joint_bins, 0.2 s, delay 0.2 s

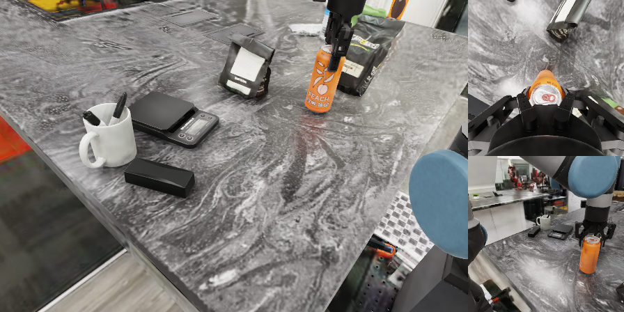R joints -226 -84 117 -123 -90 -79, 424 -250 136, 0 0 -100, 54 -84 0, 63. Camera 207 454 416, 42 -64 -65, -80 -59 6

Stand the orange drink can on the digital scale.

129 125 127 132 128 129 69
